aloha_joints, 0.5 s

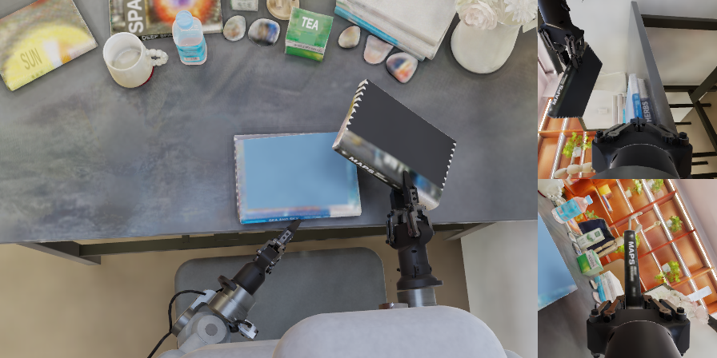R joints -114 69 19 116 -53 -5 33, 338 -211 185, 100 3 -3, 4 -43 90, 28. L joints 85 -62 9 -93 87 2 -23, 295 -33 38, 71 -69 -17, -13 11 -99, 0. Camera 117 36 1325, 20 -1 -98, -7 -100 0
[1.476, -1.083, 0.158, -1.631, 1.518, 0.039, -0.394, 0.00, -1.989, 1.199, 0.338, 2.027, -0.932, -0.091, 0.578, 0.32]

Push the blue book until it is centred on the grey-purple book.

[1.575, -0.981, 0.104, -1.752, 1.477, 0.065, -0.371, 0.45, -1.957, 1.109, 0.266, 1.963, -1.107, -0.139, 0.614, 0.00]
